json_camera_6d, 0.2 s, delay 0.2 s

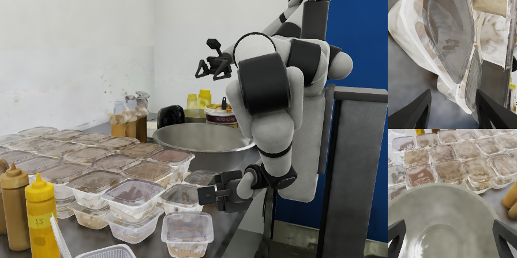R 47 -200 1329, -62 61 -49, -71 -19 68, 89. L 54 175 957, -54 20 82, -13 -98 16, 45. Camera 486, 2 -97 -25
{"right": {"position": [0.047, -0.200, 1.329], "rotation": [-0.321, -0.769, -0.552, -0.712, -0.189, 0.676], "gripper": 0.089}, "left": {"position": [0.054, 0.175, 0.957], "rotation": [-0.830, 0.022, -0.557, -0.131, -0.979, 0.156], "gripper": 0.045}}

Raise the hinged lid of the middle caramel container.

{"right": {"position": [0.047, -0.200, 1.328], "rotation": [-0.322, -0.769, -0.552, -0.712, -0.188, 0.677], "gripper": 0.090}, "left": {"position": [0.036, 0.178, 0.967], "rotation": [-0.796, 0.035, -0.604, -0.123, -0.987, 0.105], "gripper": 0.044}}
